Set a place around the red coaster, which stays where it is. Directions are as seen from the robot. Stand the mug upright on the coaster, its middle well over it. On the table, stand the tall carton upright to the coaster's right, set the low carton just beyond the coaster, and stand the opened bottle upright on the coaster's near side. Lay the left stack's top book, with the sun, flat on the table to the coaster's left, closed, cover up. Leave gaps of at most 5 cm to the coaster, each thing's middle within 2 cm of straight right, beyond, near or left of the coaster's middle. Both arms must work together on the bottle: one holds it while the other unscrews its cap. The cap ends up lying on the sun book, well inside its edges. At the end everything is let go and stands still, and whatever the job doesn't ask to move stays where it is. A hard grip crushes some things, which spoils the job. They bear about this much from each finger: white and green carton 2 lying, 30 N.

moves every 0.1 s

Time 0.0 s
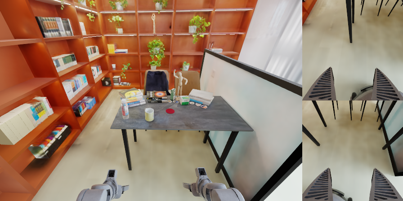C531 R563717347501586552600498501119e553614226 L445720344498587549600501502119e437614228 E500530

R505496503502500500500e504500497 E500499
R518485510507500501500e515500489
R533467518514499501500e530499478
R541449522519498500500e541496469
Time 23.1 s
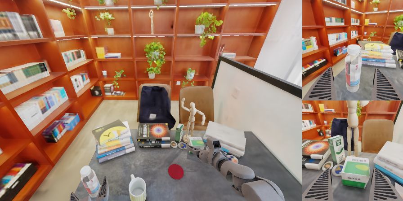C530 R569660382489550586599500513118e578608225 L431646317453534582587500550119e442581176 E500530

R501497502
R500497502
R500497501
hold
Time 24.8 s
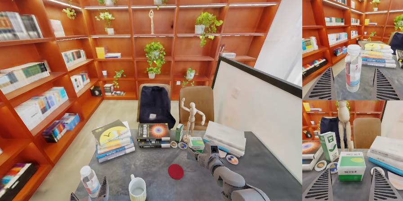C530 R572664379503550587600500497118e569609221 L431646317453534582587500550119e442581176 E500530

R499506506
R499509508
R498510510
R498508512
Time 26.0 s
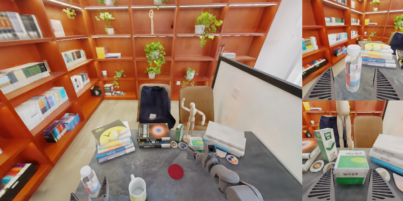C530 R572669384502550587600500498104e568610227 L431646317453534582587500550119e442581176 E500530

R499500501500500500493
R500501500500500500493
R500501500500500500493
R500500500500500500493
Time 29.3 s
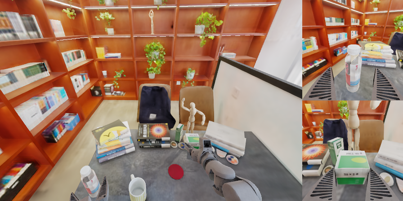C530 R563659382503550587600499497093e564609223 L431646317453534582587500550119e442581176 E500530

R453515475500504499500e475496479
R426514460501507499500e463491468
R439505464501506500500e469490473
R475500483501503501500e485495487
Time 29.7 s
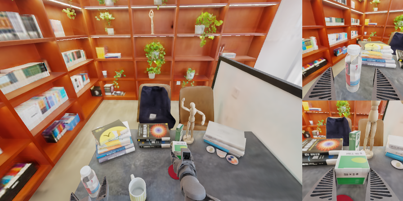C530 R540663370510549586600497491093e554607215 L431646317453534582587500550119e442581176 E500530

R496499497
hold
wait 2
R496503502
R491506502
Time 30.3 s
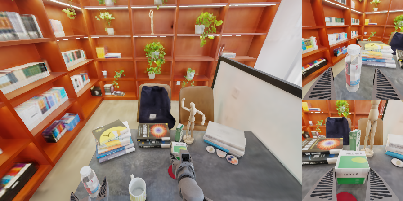C530 R539665369510549586599498490093e553607214 L431646317453534582587500550119e442581176 E500530

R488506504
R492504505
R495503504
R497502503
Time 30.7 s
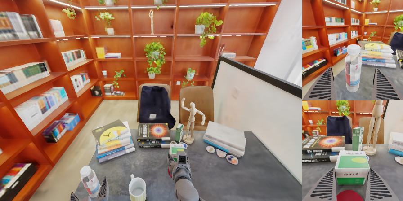C530 R537668369510549586599498490093e551607215 L431646317453534582587500550119e442581176 E500530

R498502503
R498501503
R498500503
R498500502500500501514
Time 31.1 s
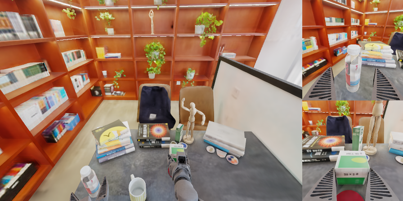C530 R536669370510549587599498489095e551607216 L431646317453534582587500550119e442581176 E500530

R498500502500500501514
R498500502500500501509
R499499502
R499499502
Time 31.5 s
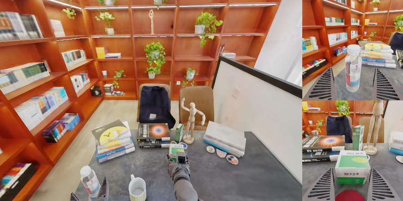C530 R536669370510549586599498489106e551607216 L431646317453534582587500550119e442581176 E500530

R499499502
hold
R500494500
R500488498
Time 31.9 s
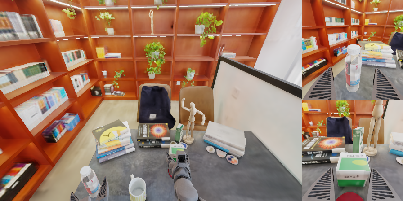C530 R536666371510549587599499489106e551607216 L431646317453534582587500550119e442581176 E500530

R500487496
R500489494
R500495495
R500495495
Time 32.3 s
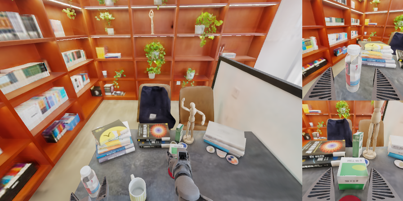C530 R536661370510548587599499489106e551606215 L431646317453534582587500550119e442581176 E500530

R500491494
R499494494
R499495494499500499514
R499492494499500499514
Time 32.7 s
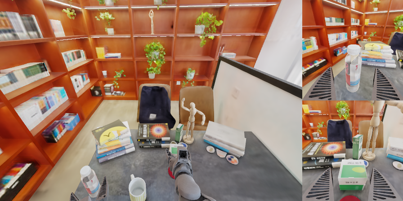C530 R536657369510549587599499489115e551606214 L431646317453534582587500550119e442581176 E500530

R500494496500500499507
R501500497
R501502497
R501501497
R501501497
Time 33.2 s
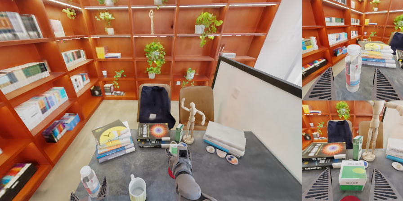C530 R536656369510549587599499489118e551606213 L431646317453534582587500550119e442581176 E500530

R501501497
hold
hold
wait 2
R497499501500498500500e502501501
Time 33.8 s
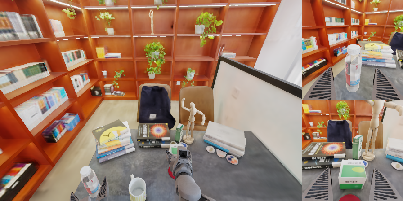C530 R536656368510549587599498490118e552606213 L431646317453534582587500550119e442581176 E500530

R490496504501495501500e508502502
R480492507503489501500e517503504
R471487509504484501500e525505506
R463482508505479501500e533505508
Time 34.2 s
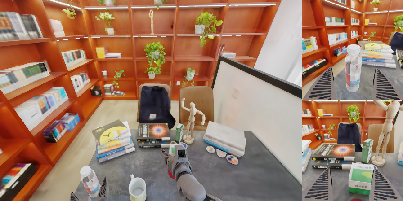C530 R526653370493545589600500508118e559607214 L431646317453534582587500550119e442581176 E500530

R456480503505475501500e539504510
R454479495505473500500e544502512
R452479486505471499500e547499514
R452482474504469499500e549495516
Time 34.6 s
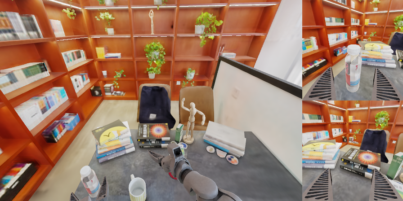C530 R505646365458540581588499547118e576607218 L431646317453534582587500550119e442581176 E500530

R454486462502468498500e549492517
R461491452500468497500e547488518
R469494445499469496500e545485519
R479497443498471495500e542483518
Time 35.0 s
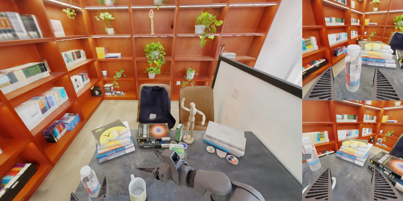C530 R489643342427543554559498581118e595602224 L431646317453534582587500550119e442581176 E500530

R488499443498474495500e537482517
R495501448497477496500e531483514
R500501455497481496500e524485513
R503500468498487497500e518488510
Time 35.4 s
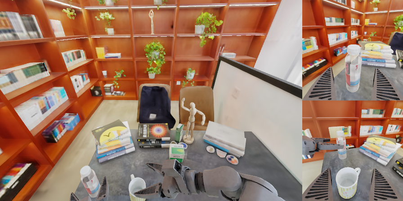C530 R486644321417549528531500595118e606596229 L431646317453534582587500550119e442581176 E500530

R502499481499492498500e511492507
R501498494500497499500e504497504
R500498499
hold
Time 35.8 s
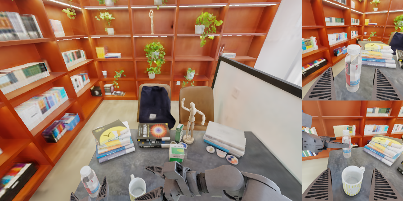C530 R486643318417550524527499596118e608594230 L431646317453534582587500550119e442581176 E500530

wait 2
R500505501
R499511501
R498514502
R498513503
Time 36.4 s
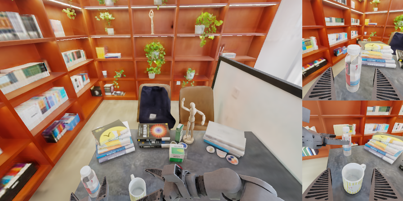C530 R486648317417550523527500596118e608595230 L431646317453534582587500550119e442581176 E500530

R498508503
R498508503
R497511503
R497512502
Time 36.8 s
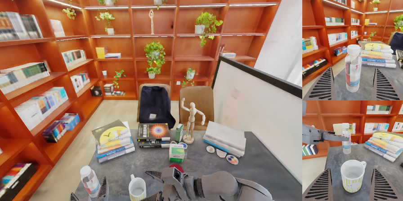C530 R486653318417550524527500596118e606596229 L431646317453534582587500550119e442581176 E500530

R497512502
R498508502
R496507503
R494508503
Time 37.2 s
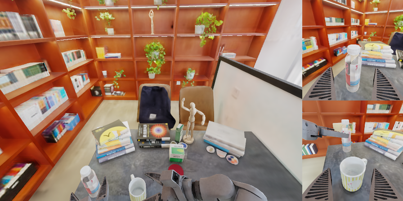C530 R485658318417550524527500596118e604597230 L431646317453534582587500550119e442581176 E500530

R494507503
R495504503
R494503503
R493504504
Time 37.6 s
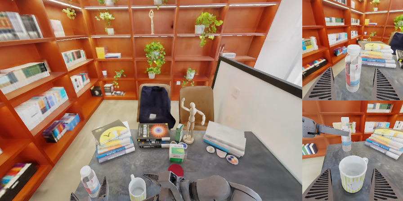C530 R483660319417550523527500596118e602599230 L431646317453534582587500550119e442581176 E500530

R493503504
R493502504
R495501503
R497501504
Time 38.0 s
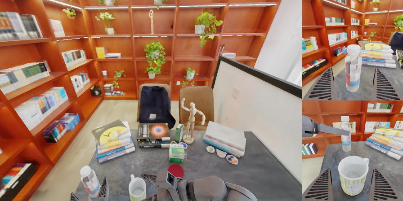C530 R481662319417550523527500596118e600600231 L431646317453534582587500550119e442581176 E500530

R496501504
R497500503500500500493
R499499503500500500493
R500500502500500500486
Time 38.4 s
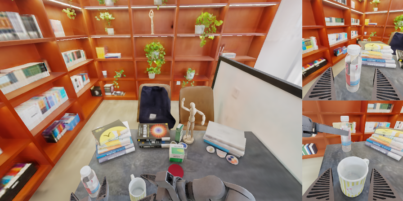C530 R480662320417550523527500596108e600601231 L431646317453534582587500550119e442581176 E500530

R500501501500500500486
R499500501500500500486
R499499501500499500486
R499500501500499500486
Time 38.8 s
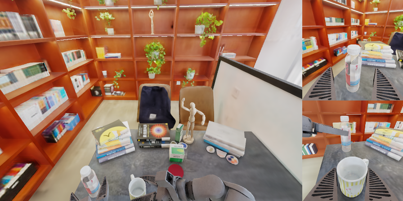C530 R480662320417550523527500596086e599601232 L431646317453534582587500550119e442581176 E500530

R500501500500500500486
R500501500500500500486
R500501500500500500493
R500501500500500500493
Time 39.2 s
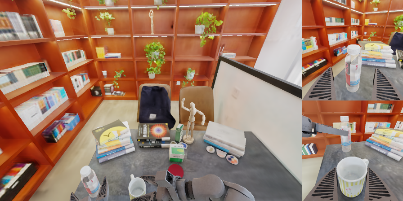C530 R480662320416550523526500596085e599601232 L431646317453534582587500550119e442581176 E500530

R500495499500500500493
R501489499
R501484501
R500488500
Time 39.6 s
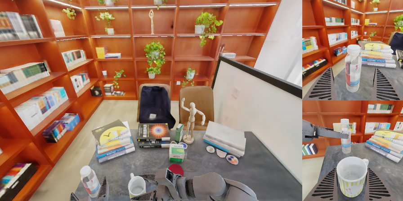C530 R480658320417550523526500596085e600600232 L431646317453534582587500550119e442581176 E500530

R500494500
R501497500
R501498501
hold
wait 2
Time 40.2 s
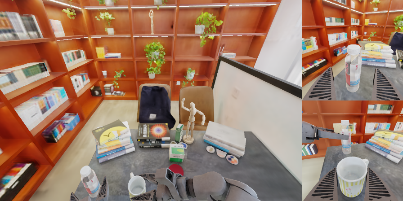C530 R480657320417550523526500596085e600600232 L431646317453534582587500550119e442581176 E500530

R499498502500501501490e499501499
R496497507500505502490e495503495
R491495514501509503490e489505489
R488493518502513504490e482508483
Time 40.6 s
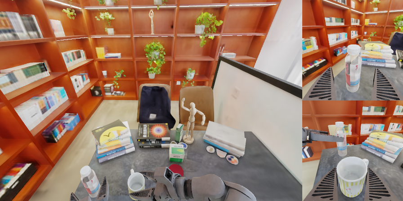C530 R478656325418548532536499593085e597601229 L431646317453534582587500550119e442581176 E500530

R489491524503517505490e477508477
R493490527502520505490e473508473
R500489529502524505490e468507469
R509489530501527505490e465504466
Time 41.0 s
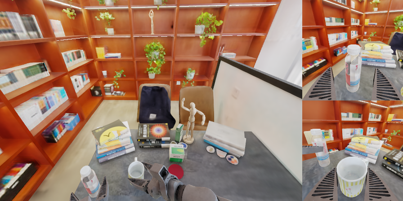C530 R478653336427542555559498580085e588604220 L431646317453534582587500550119e442581176 E500530

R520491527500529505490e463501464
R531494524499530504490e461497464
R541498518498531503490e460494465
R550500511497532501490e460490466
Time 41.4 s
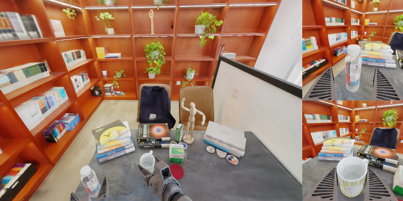C530 R495651348461540583591501542085e572603205 L431646317453534582587500550119e442581176 E500530

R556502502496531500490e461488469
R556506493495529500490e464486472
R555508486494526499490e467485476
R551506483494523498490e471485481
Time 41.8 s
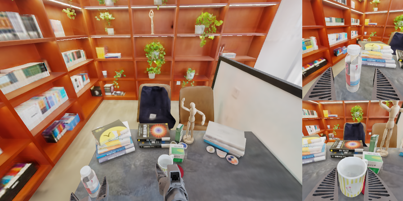C530 R518653345497547588600501503076e558598194 L431646317453534582587500550119e442581176 E500530

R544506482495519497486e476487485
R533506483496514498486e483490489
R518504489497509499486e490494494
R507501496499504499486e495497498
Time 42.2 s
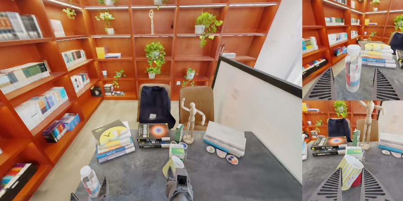C530 R530655340514551585599498485054e552594191 L431646317453534582587500550119e442581176 E500530

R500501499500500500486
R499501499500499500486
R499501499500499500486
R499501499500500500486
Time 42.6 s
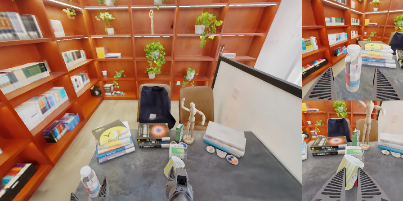C530 R530655340514551585599498485031e552594190 L431646317453534582587500550119e442581176 E500530

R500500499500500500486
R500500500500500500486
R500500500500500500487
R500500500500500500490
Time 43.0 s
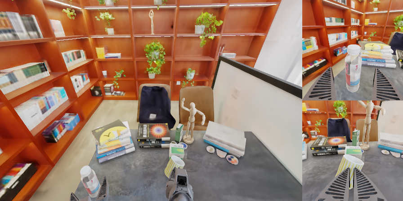C530 R530655340514551585599498485007e552594190 L431646317453534582587500550119e442581176 E500530

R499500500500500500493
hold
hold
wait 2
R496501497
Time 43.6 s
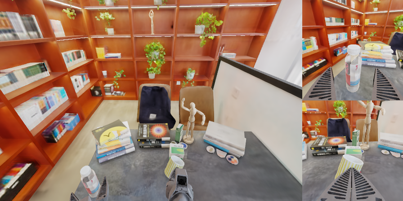C530 R530655340514551585599498485000e552594190 L431646317453534582587500550119e442581176 E500530

R493502494
R493502493
R493502492
R492503492
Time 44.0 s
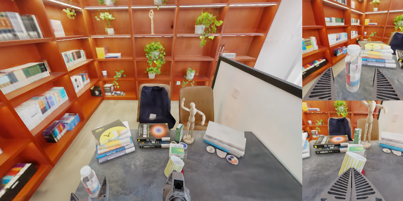C530 R526657337514551585599498485000e551593189 L431646317453534582587500550119e442581176 E500530

R492504492
R495503495
R496503495e492495496
R495503495e491494495
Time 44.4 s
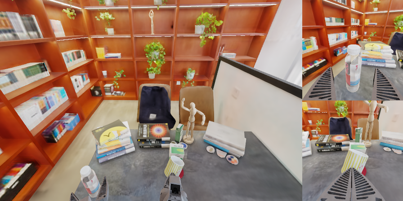C530 R524658334514551585599498485000e550592188 L431646317453534582587500550119e442581176 E500530

R494504494
R495503495
R495503496
R496503496
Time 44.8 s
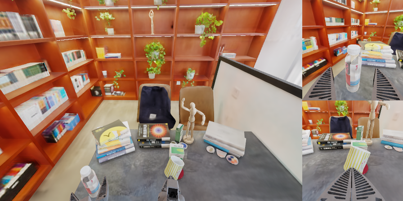C530 R521660332514551585599498485000e548591187 L431646317453534582587500550119e442581176 E500530

R498502497
R499498496
R499495494e495492493
R500490494500500500540e494490491
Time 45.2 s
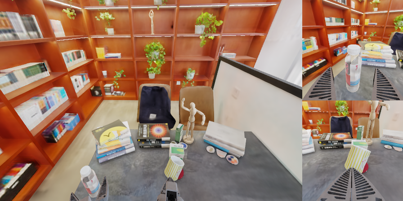C530 R521660331514551585599497485000e547589186 L431646317453534582587500550119e442581176 E500530

R500487495500500501540
R500488495500500500540
R499493497500500500540
R501498498500500500540
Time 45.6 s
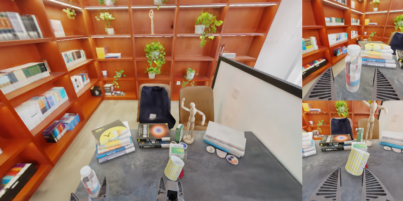C530 R520656329514551585599499485064e547587184 L431646317453534582587500550119e442581176 E500530

R502500499500500499540
R501500500500500499540
R501500500500500500526
R501499500500500500510
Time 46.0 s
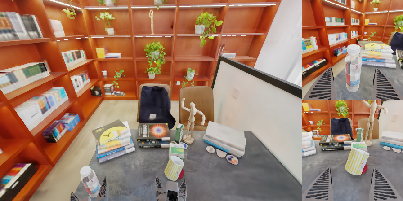C530 R520656329514550585599498485118e547587183 L431646317453534582587500550119e442581176 E500530

hold
hold
hold
R504500504499495504500
R508500507498491508500
